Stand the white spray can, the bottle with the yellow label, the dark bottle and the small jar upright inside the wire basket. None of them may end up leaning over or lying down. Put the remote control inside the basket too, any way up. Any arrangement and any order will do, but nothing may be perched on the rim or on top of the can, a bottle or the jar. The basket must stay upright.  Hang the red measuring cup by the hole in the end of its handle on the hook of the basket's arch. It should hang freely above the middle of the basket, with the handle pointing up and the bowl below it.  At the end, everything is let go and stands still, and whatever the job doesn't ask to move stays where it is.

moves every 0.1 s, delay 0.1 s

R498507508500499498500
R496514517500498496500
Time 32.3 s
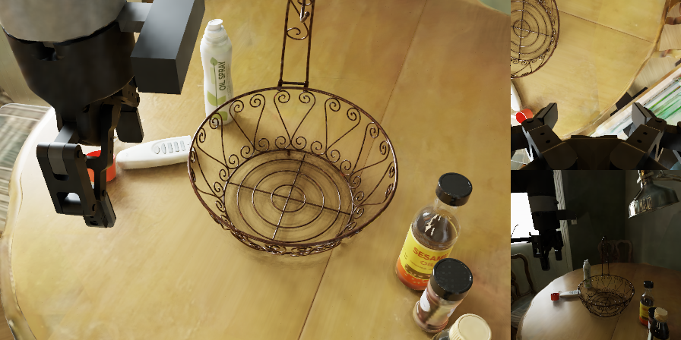C550 R469587319501600499491499400085

R490529535500496491500
R486542551500494487500
R481555567499491483500
R478564578499490481500
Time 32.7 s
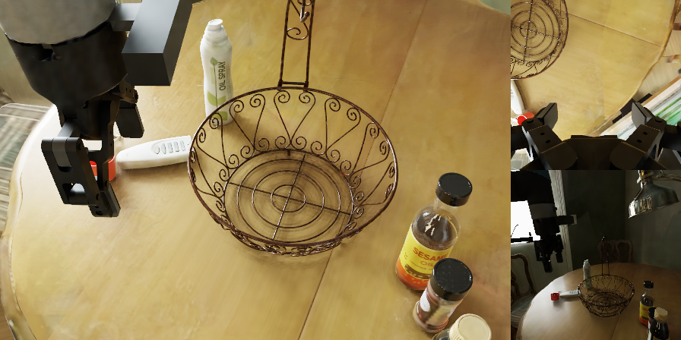C550 R467594328509600499494499400085

R475570586500489479500
R473574589500489478500
R472575591501489478492
R471576591501489478492
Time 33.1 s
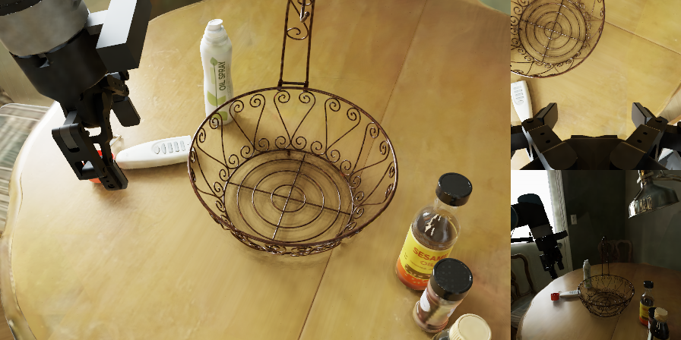C550 R461612352529596501505500400085

R471576591501489478488
R471577591502488477488
R471578590502488477495
R472578590503488477500
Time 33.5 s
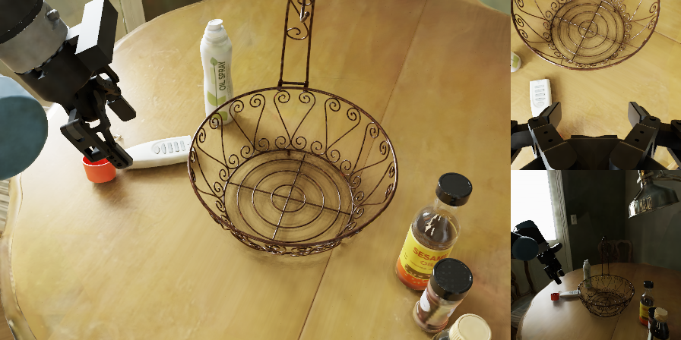C550 R454630374547588507514500401073

R475575583503489479500
R479572577503490481500
R488561560502493486500
R496552544502495490500
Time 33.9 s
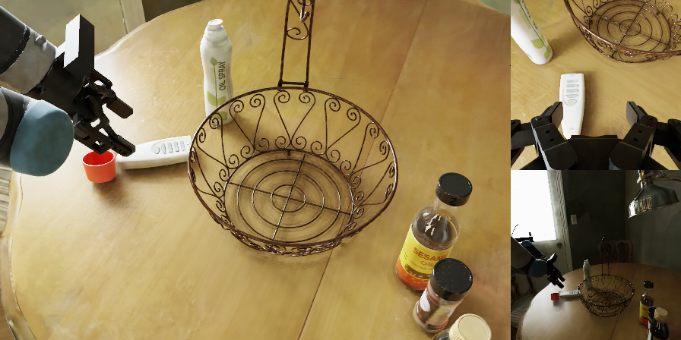C550 R449647393559579513522500403073

R499536527501497494500
R500523515501498496500
R500513508
R499507503
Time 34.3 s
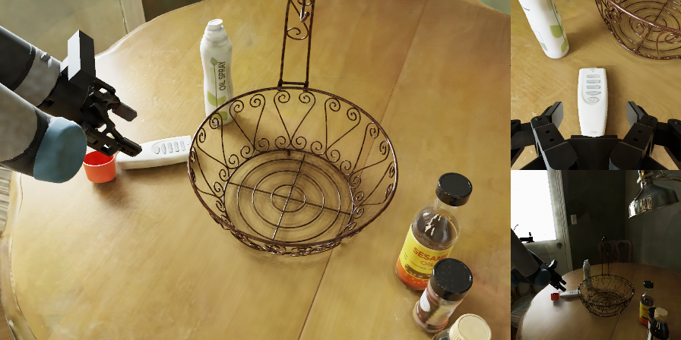C550 R449653398562577516524500403073

R499504501
R499503500
R499502500
hold
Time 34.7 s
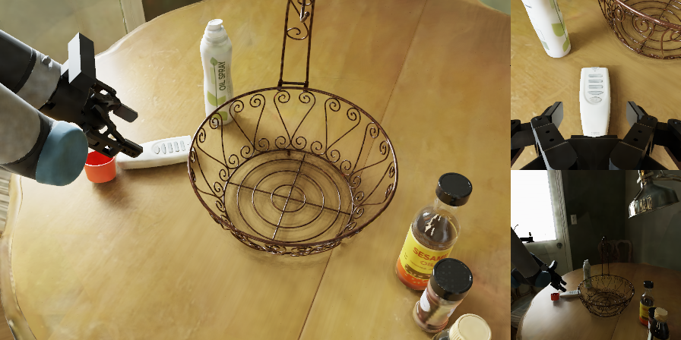C550 R449654398563576516525500403073

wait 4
R506507501
R512514502
R519523503
R525529505
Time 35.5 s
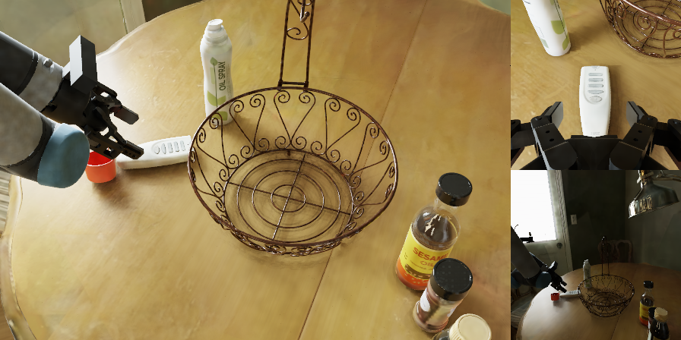C550 R450656399562576516525500403073

R525528505
R523526505
R518520504
R514515503
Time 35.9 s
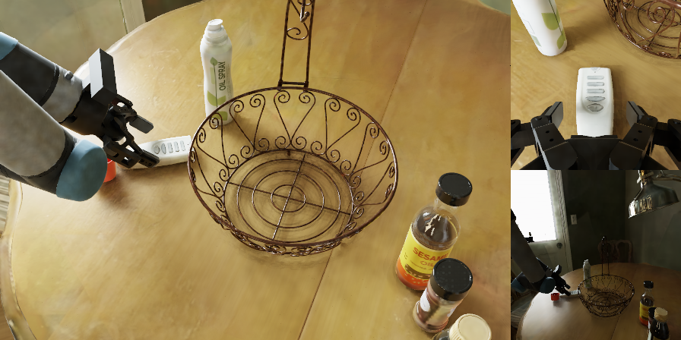C550 R456663400562576516525500403073

R510510502500500500460
R507506501500500500460
R505503501500500500460
R504502500
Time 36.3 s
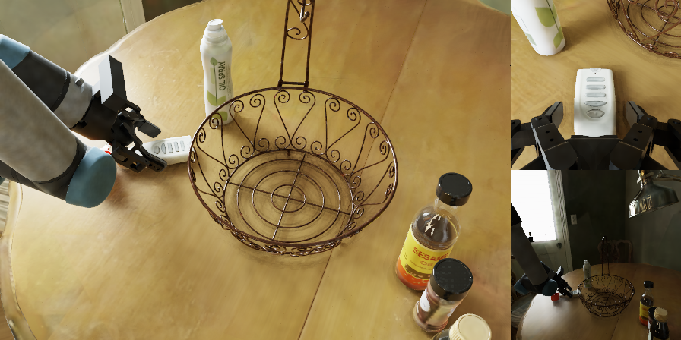C550 R457665400562577516525499403059

R503501500500500500460
R503500500500500500460
R502500500500500500460
R501500500500500501460
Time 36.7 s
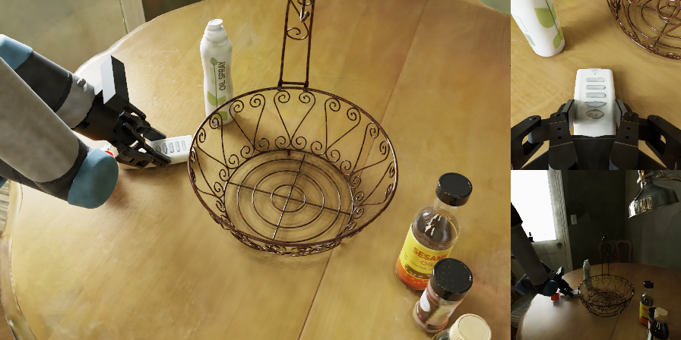C550 R458665401562576516525500403045

hold
hold
hold
hold
hold
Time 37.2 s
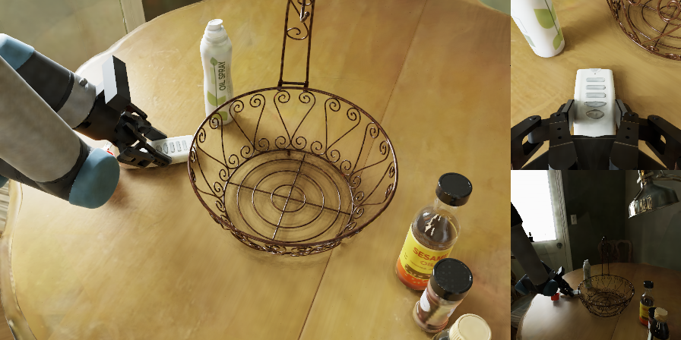C550 R458665401562577516525500403045

R503492502
R506483504500499500490
R510463508500495499490
R513446511501490499490
R514429511501482498490
R515417510501476498490
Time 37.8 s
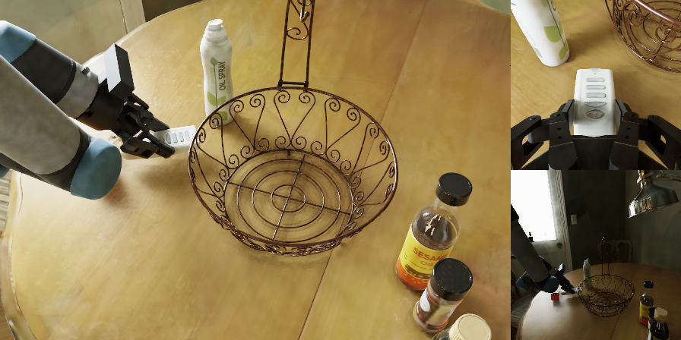C550 R461657403561577519530500405045

R520420503501473499490
R524426497501472499490
R535440488500472500490
R544451482500473501490
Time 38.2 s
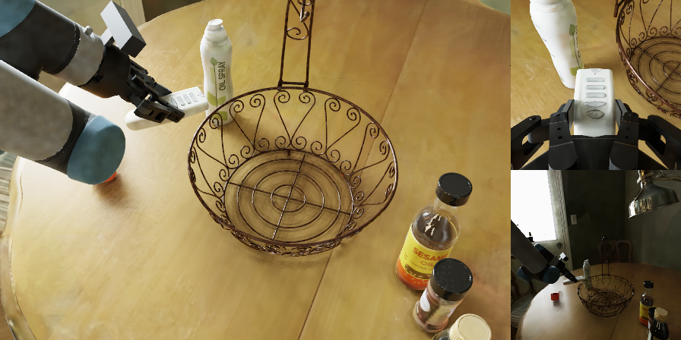C550 R466639404556576533551500414045

R558468475499474501490
R568481470499475502490
R576498467499477501490
R581512465499478501490
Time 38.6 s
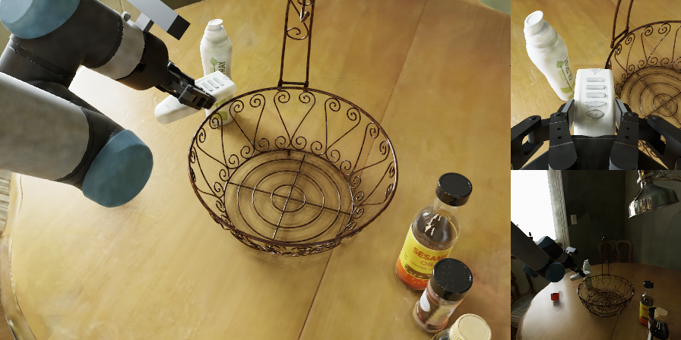C550 R481632399546578543568500427045

R583528465500479500490
R585541465500480499490
R580550468501482498490
R574556471501484497490
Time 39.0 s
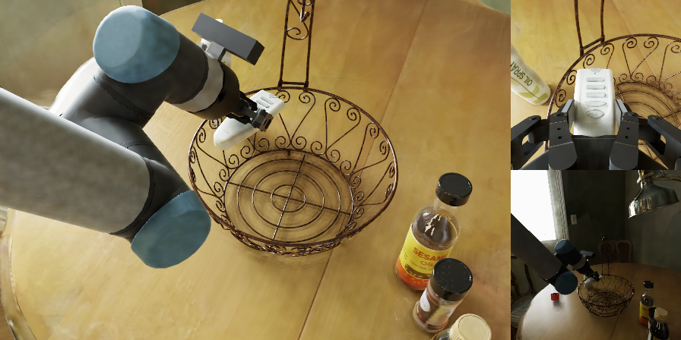C550 R501640391537578550580500440045

R557552478501488498490
R541547484501491498490
R525533490501495499490
R514521494501497499490
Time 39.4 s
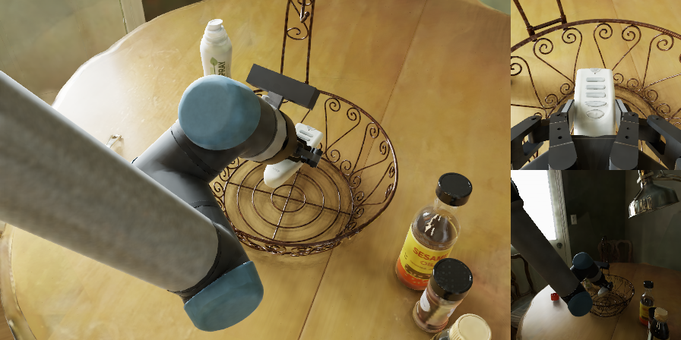C550 R514652387533577554586499448045

R507511497
R504505499
R502501500
hold
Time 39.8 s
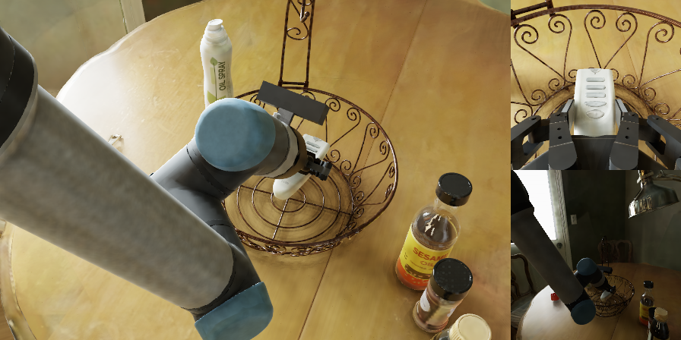C550 R516655386533577555586499449045

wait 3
R500506500
R500512501
R501517501
R501520501
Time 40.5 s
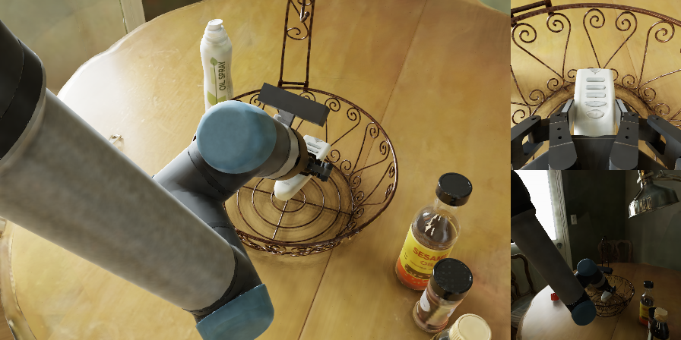C550 R517656386533577555586499449045

R500518501
R500516500
R499512500499500500525
R499508500499500500525
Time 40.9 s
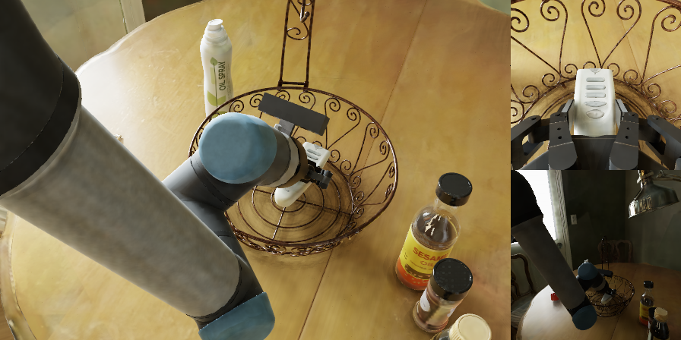C550 R517661386533577555586499449045

R499505500499500500525
R499503501500500500525
R499502501500500500520
R499501501500500500505
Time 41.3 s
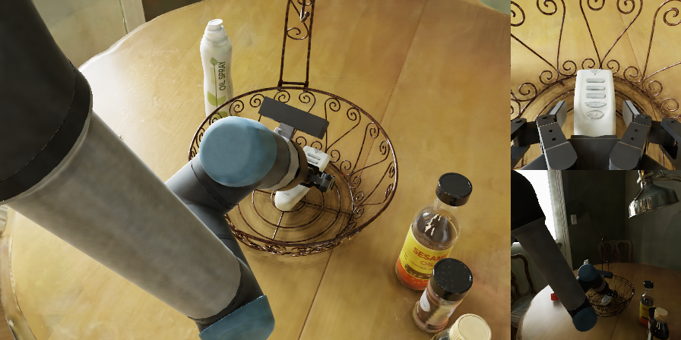C550 R517662386534577555586499449070

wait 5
R498491495
R495482489
R495465473500503500500
R496450459501506500500
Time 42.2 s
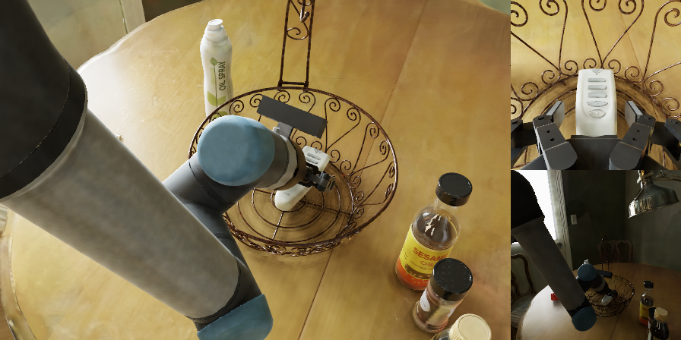C550 R516660385533577555586499449070

R501438441501510500500
R506431427501513500500
R511430416502516500500
R514432409502517499500
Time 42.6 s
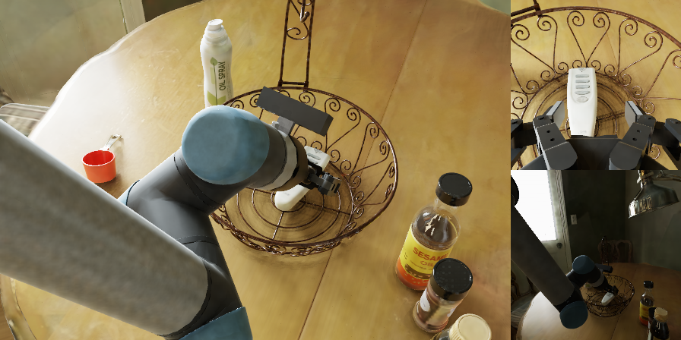C550 R517645371538577552581499442070

R517436404502519499500
R519440401502519498500
R521444398502520498500
R522447396502520498500
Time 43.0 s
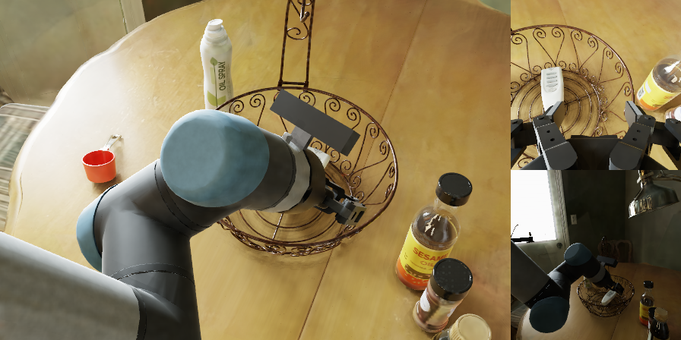C550 R523629348546575547571500430070

R523450394502520498500
R524453393502520497500
R524456393502520497500
R525458394502520497500
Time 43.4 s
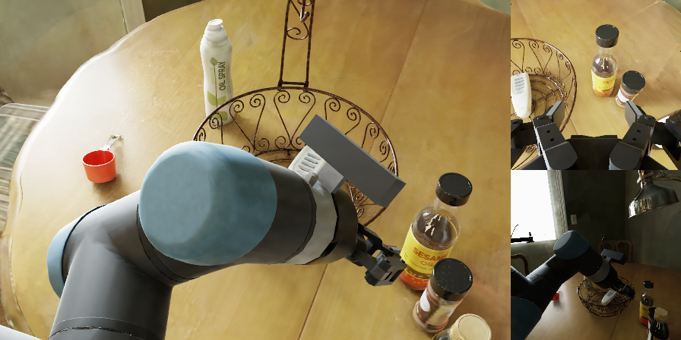C550 R531616320556573539557500418070

R524465406502517497500
R524471418502515497500
R522483440501511497500
R520492459501508498500
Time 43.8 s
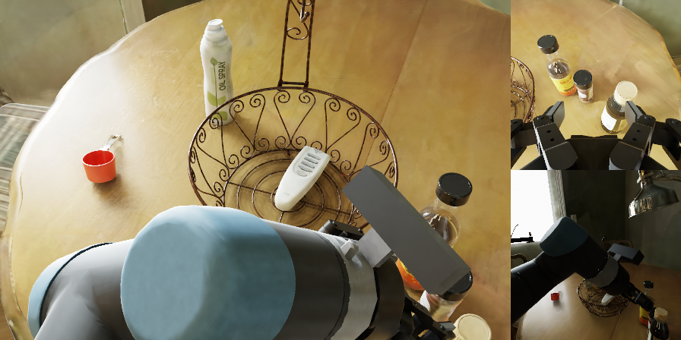C550 R537610301562572532546500411070

R515497475500505498500
R510499486500503499500
R506500492
R503500495
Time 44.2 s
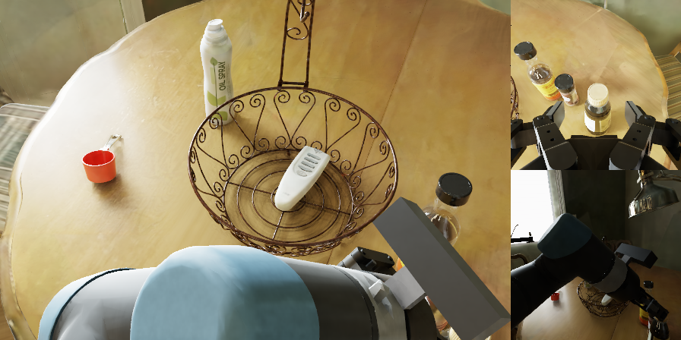C550 R540609297563571531543500410070

R502500496
R501499497
R501499497
R500499498
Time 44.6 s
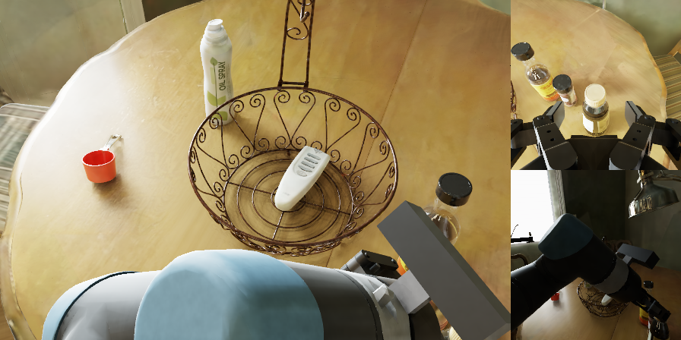C550 R540609296564571530543500410070

hold
hold
hold
hold
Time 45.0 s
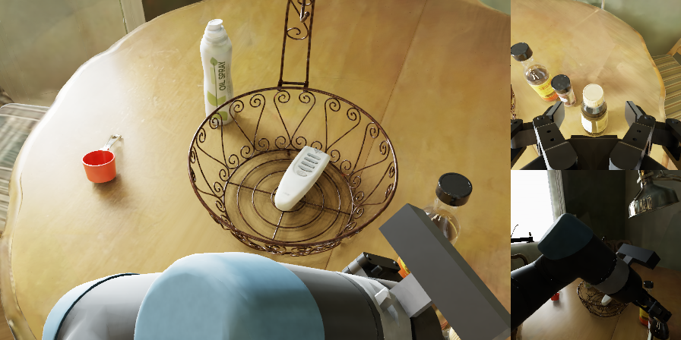C550 R541610296564571530542500409070

hold
R506507504
R512515507
R520524511
R526531514
R526530514
R524528513
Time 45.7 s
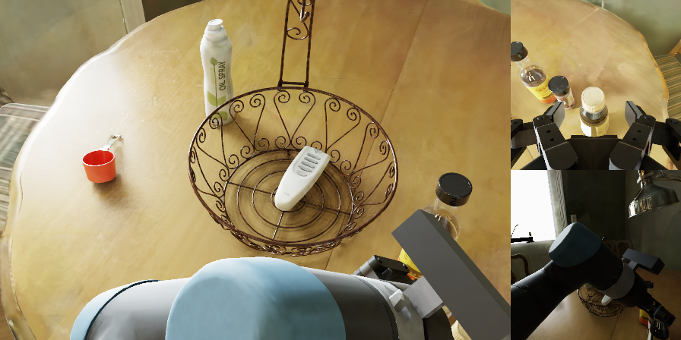C550 R545615298564571530543500409070

R518522510
R514517508
R509511506500500500460
R506508505500500500460
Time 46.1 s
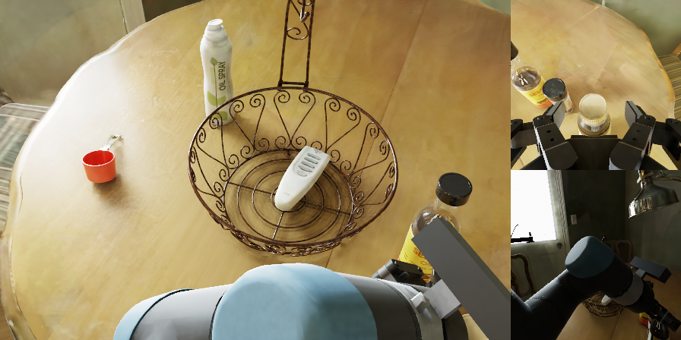C550 R549620300564571530542500409070

R504505503500500500460
R502503503
R501502502500500500460
R501502502500500500460
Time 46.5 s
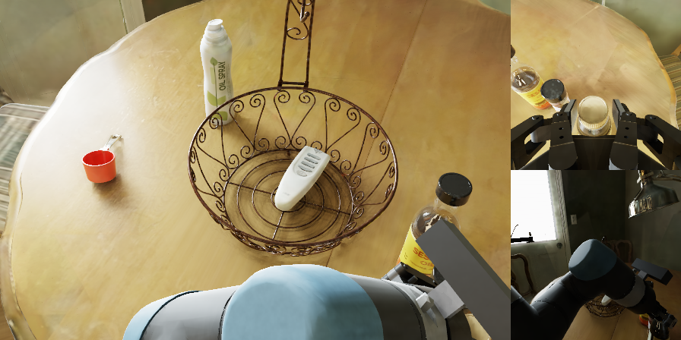C550 R550620300564571530542500409031

R501502502500500500469
R500502501500500500469
R500502501500500501469
hold
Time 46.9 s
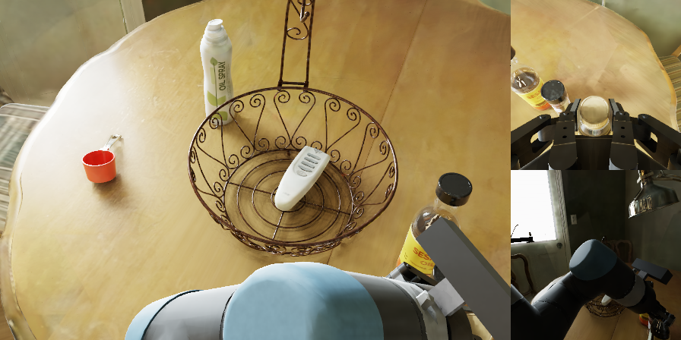C550 R551620301565570530542499409031

hold
hold
R499502500
R499502500
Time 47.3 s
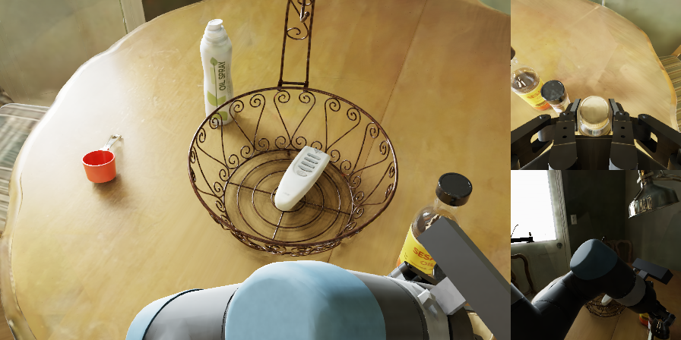C550 R551620301564571530542500409031

R498502500
R498491501
R497481502
R492464511500499500490
R487448520
R477435536500497499490
R469427550500496499490
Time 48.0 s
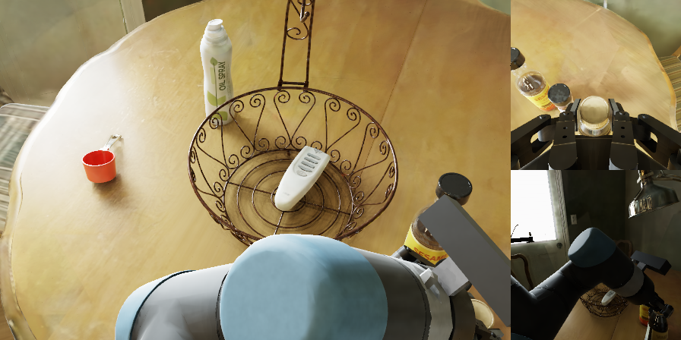C550 R548610305563571530543500410031

R460427564500495499490
R454428573500494499490
R450437580500494499490
R448445584500494500490
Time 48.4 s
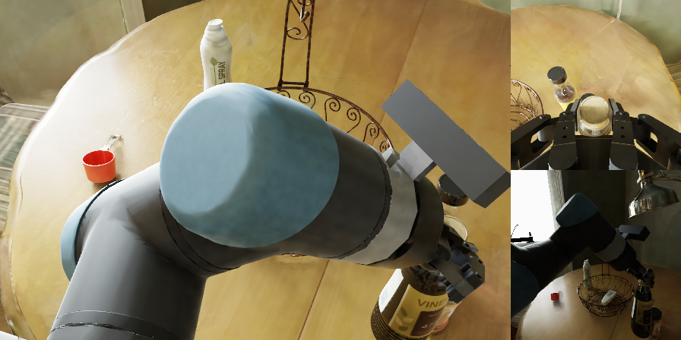C550 R539596319562571533547500412031

R447459586500494500490
R447471588500494499490
R448487589500495499490
R449499589500495499490
